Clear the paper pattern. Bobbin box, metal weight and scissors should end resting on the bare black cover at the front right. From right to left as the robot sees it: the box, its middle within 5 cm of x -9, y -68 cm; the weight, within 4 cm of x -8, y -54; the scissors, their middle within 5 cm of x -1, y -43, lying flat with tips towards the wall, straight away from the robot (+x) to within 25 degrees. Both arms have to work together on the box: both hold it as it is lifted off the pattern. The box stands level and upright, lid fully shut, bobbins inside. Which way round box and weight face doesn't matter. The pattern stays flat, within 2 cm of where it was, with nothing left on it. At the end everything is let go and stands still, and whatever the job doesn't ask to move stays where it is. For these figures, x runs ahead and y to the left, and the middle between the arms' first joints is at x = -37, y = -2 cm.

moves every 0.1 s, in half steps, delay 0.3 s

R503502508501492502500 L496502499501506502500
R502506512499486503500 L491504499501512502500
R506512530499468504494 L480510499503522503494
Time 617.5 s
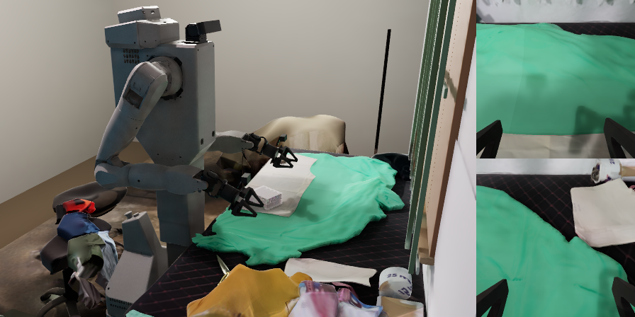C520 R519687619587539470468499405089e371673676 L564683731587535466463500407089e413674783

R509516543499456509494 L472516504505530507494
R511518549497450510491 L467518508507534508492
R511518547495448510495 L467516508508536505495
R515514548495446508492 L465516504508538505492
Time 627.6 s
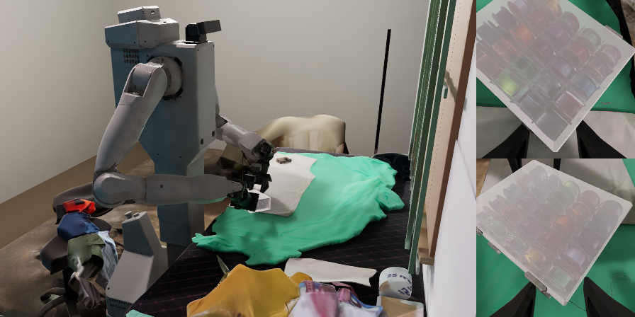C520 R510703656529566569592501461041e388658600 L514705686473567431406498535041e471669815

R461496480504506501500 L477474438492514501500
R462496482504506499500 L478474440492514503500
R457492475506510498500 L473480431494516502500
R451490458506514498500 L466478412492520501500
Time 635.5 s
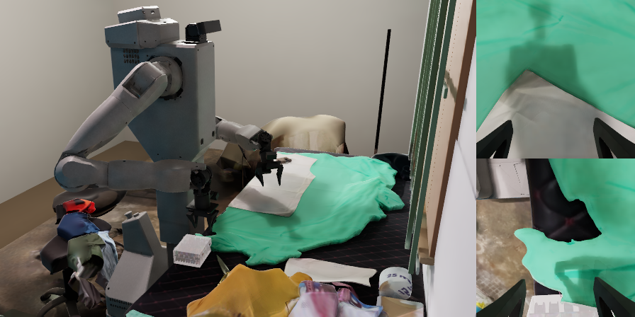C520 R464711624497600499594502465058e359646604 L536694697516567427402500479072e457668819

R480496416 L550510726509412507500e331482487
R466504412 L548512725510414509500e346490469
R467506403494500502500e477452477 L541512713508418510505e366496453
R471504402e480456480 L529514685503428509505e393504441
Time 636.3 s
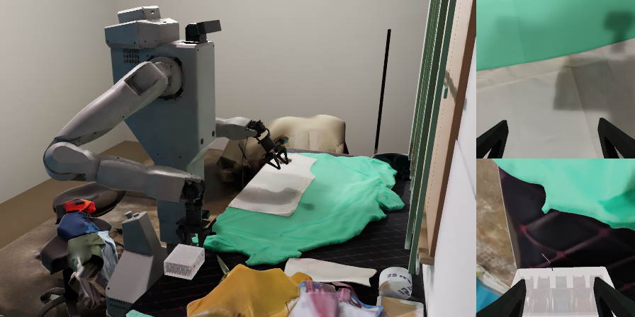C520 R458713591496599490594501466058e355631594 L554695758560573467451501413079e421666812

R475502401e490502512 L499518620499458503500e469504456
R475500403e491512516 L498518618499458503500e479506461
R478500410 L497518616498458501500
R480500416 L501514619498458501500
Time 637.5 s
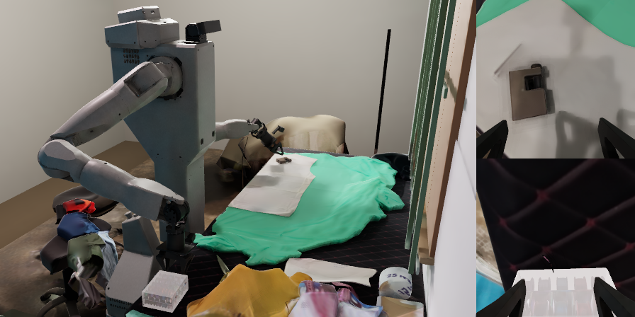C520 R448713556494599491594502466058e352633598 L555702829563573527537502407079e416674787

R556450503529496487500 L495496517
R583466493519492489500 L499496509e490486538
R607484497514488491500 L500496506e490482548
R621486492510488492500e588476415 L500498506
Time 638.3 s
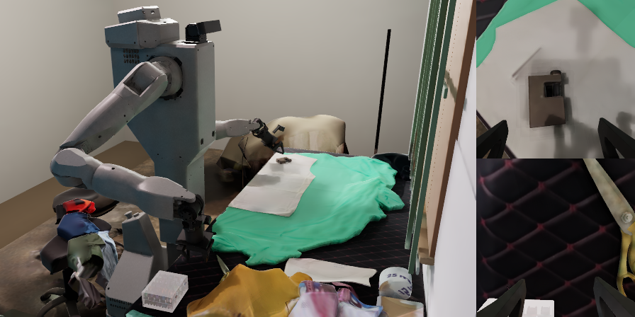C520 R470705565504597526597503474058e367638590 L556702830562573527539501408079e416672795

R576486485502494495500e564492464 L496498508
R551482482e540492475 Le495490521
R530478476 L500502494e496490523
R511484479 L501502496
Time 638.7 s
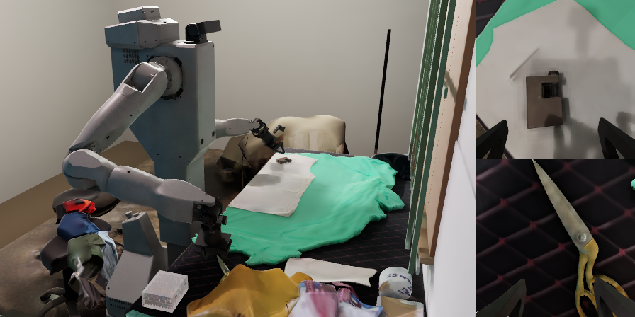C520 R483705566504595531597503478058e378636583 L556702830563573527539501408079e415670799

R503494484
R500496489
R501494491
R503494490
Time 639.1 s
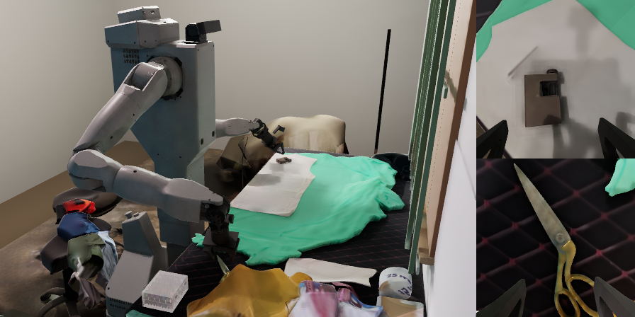C520 R486703564506595530598501478058e381636581 L556702829563573526539500408079e415670801

R504496492
R502496493
R501498496
hold
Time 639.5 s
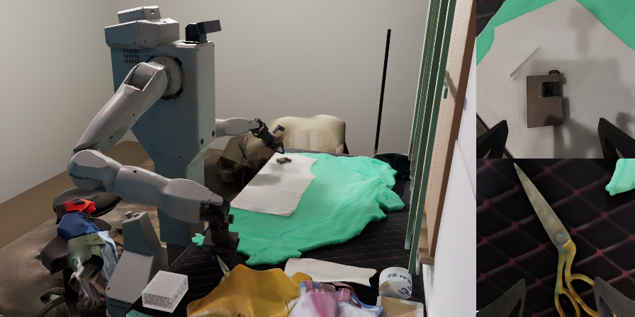C520 R486703564506595530598501478058e382636581 L556702829563573527539500408079e414669801

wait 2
R503512497496500501500 L503510503501498496500
R504524494492500503500 L505520509504494492500
R511542490489500504500 L505544515507490489490
R514554486486500503500e523510498 L506558517505488485491e496498501
R514552493490500502500e520514501 L504560511503490490493e499498503
R509542497494500502500 L503552508
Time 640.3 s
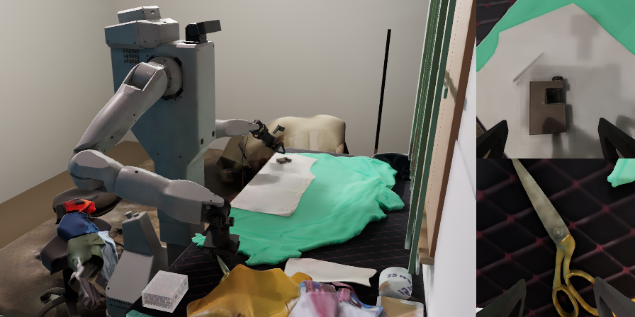C520 R487707561504597525598501479058e383636581 L558704832566568532543501410075e414669801

R509528497 L505532509
R510520503 L506520506
R503514503 L506512500
R501512502 L505510496
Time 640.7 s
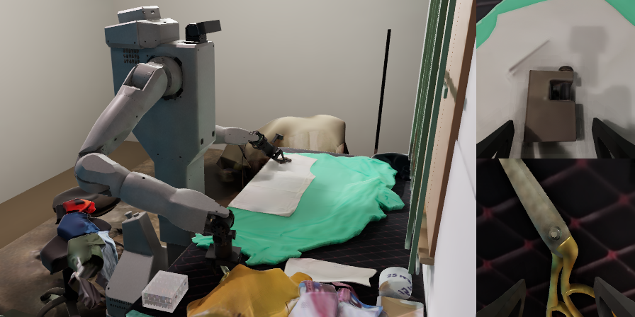C520 R488717561503598520598501479058e386639581 L557716834567565536547500412068e414669801

R500508500 L503506497
R504504501 L503504497
R503502501497500499460 L503502497502500499460
R503500501499500498460 L503502497502500499460
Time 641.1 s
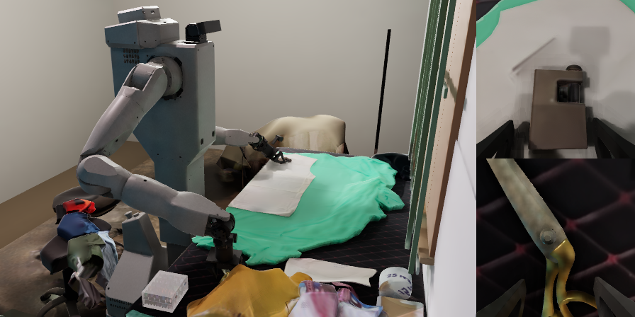C520 R489719561503598520598501479058e387640582 L558717834567565536548500412068e414669801

R500500500500500500460 L503502497500500500460
R501502502500500500475 L502500499500500500460
R501500502500500500477 L502500499500500500460
R501500502500500500477 L502500499500500500460
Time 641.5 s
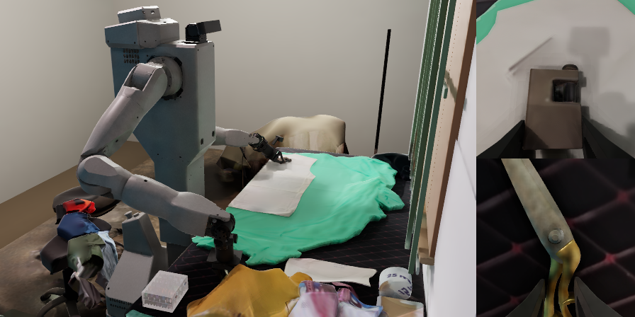C520 R489719561504598519598500479024e387640582 L558717833567565536547500412048e414669801

R501500502500500500477
R500488500 L500488500
R498476501 L500476500
R498452501 L497458491
R501426497 L496436484
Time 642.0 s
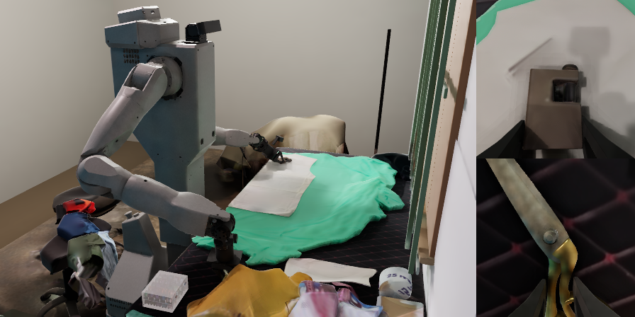C520 R489719561504598519598500479023e386640582 L558717833567565536547500412048e414669801

R505420492 L496424472502500493490
R507426491 L492428460502500493490
R501462496 L496454472
R498488501e498482490 L500476487
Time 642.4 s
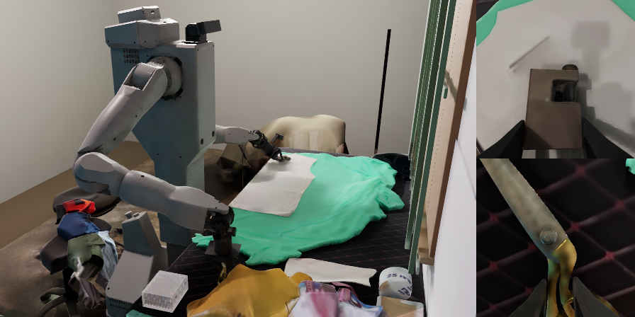C520 R488709561503598519598501479023e385637580 L556711830565567536547501412048e413669800

Re499488492 L501486502
L502484506
R502492495 L504484505
R506488494 L504484505
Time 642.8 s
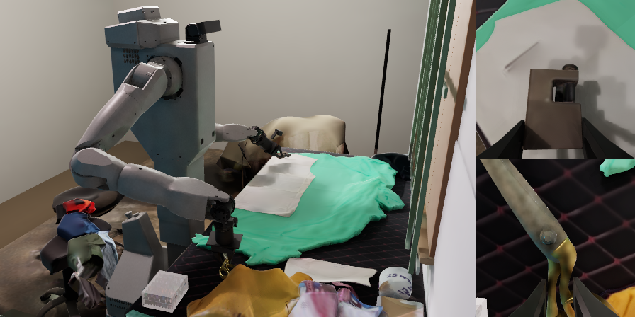C520 R488705561503598519598501479023e384633578 L555707826566567535546500411048e411669798

R505492496 L503484503
R504496499 L503488503
L503494501
hold
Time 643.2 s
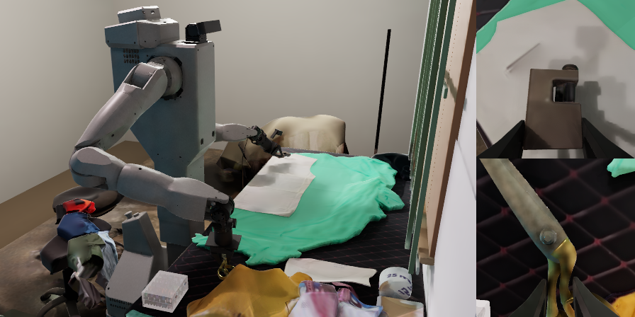C520 R488705561503598519598502479023e384632578 L555706826567566535547500412048e411669798

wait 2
R498498505503504508490 L497498486500508500490
R496496506503506514490 L494496470500514500490
R496490508506512523490 L487494435500530500490
R499486509509518531490e548490478 L478496410500540500490
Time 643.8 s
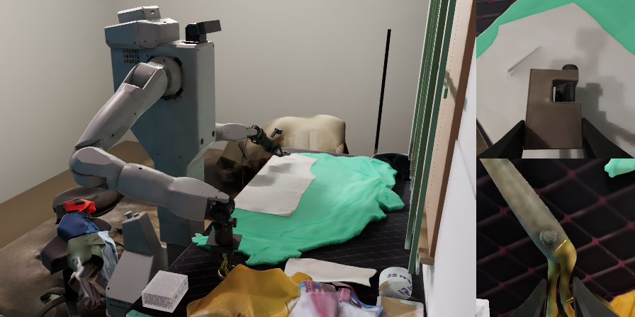C520 R488705561501598520597503478023e385632577 L556705826567565535546500411048e410668799

R502482512513522536490e559486474 L470494400501546502490
R500476506514524539490 L468494399501548502490
R498472507520528544490e566488478 L469492403501548502490
R504474511522528543490e573454461 L475488401500548500490e488458553
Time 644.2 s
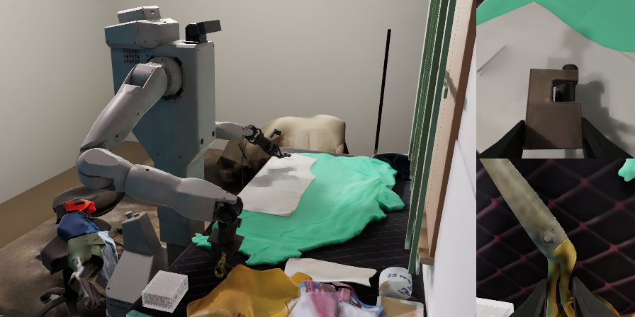C520 R486705565484595527592524470023e391632575 L552703809574565517522499403048e405662807

R497478516524532538490e556434454 L474490394500550500490e497466546
R490474519524540538490e542432457 L474490393500548500490
R489476517516556522490e500422460 L469494392501548502490
R490478512506566504490e462410465 L473494395500548500490
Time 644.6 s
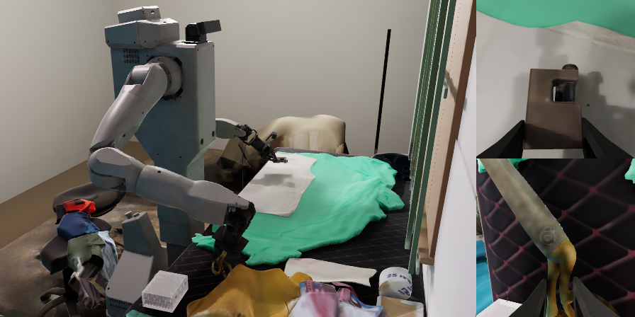C520 R485703569469587539581545463023e399629571 L547701789576565491488500401048e402652820

R481486505493566492490e426402472 L474496393500548500490e533490537
R471496508484558486490 L472500389500546500490e539500526
R466512529483560487490e420394484 L474498388498544501490
R465522545482568485490e428370484 L475496386496546501490
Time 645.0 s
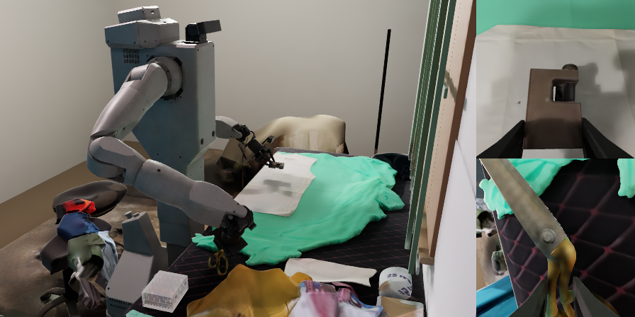C520 R487699571485584552563549439023e397618567 L541701767567566466454501411048e407647830

R461522546476578487490e443342478 L479494389497546499490
R459518540469588490490e463318473 L483492389499544496490e587518522
R456516537463594498490e478324476 L480496386497546499490e594524513
R454516536462600505490e491346482 L481498390498546501490
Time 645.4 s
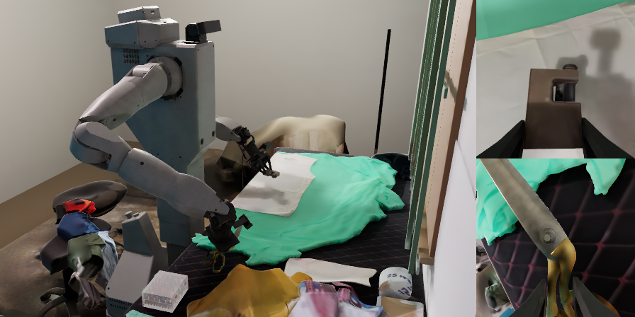C520 R486702575505587549550540423023e388605564 L534701745553566447429499429048e418648836

R443524542460606512490e497376486 L484498391500546500490
R434532545461610521490e501410491 L488496391501544497490
R425536551461614527490e499448496 L482496381499548498490e618540472
R422536554462616531490e496486499 L476498368498554501490e625546457
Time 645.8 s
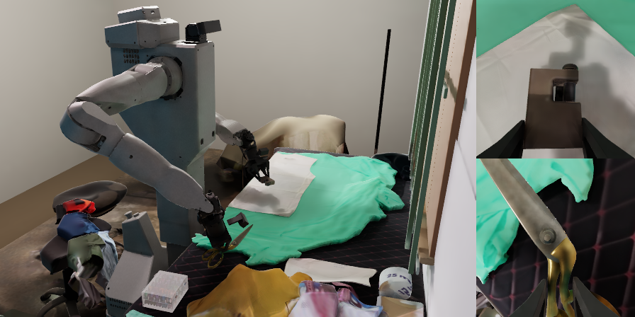C520 R487701578524591533525527407023e385591562 L527701723533565432410498456048e435651838

R421536552464618536490e491526505 L472498357498558501490e636550440
R424534549467620538490 L470498347500564500490e647556423
R435536545474622535490e485590518 L466496331500570500490e658558402
R439544543482622532490e482612526 L462496318500576500490e670560381
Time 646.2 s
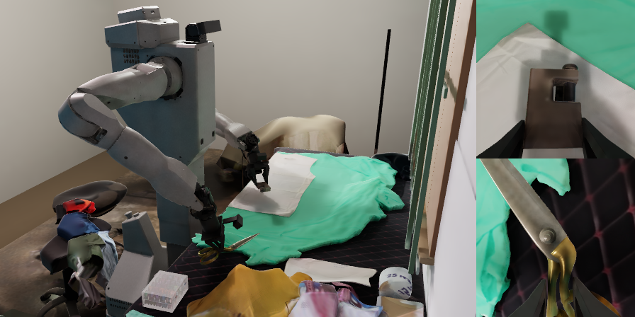C520 R483706583529595513489517402023e384588562 L524702707517565426403499477048e451657835

R433560544492608531490e481618530 L460496314500576500490e669558368
R427560544500578530490e484594525 L461494329500570500490e653552372
R444560539505556519490e486584526 L462492326500572500490e654548361
R482536528504522505490 L467492344499564498490e638540369
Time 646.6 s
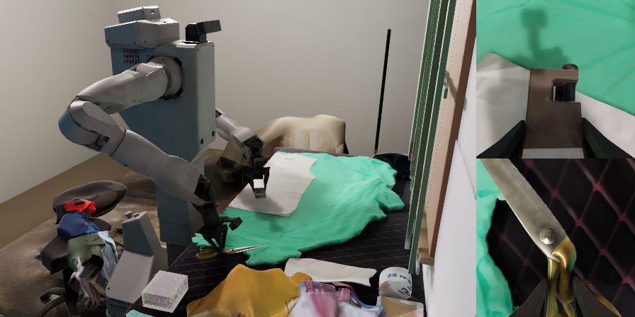C520 R483707583524596488443504418023e383596564 L520703693500565424400499498048e464662827

R505520502499506498490 L467490340499566498490e639536356
R510504488 L472490365500556500490e616526375
R505514490 L470488360500558500490e618522361
R499512496 L478488387500544500490e592516386
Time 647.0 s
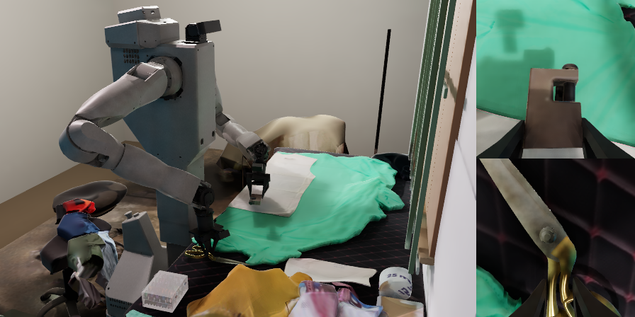C520 R475716591511599488425500434023e380608567 L516703678483565426402499521048e477667816

R500510500 L483486400498538501490e578512397
R501508502 L488486415498530501490e560508412
R500506500500500500528e505496496 L498484448496514501490
R499504498499500498528e505494496 L500488477
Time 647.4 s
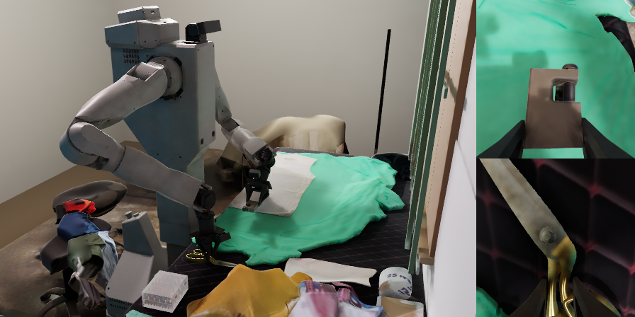C520 R475718589511598486424499435023e380609568 L512704663466566433410499544048e489670802

R505496492499500498524 L495496493
R501500496500500500506 L492500496
R492508503 L490500497
R491510505 L492498496
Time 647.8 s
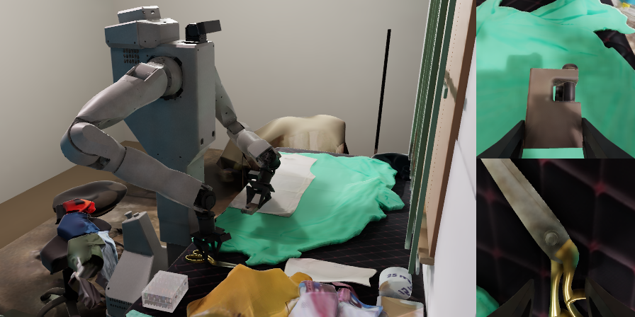C520 R477717588512598485424500435048e381609567 L513702656463565434413502550048e495670794

R494506502 L496496495
R498494501500500500500 L497498497
R498486501497500499500
R498468501495500498500
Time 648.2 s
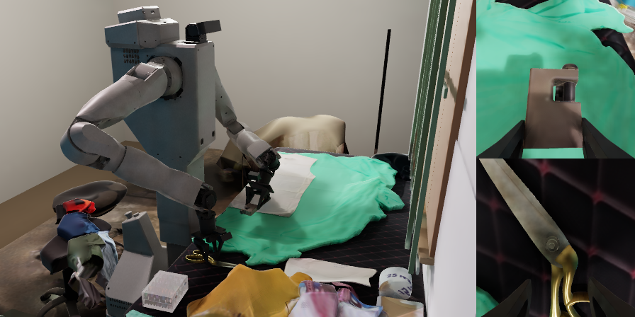C520 R476718588512598486424500435048e381608567 L512702656462565434413499550048e494670794

R500452500494498496500
R506452506492486495500
R511460513488474491500
R520474531489460487506
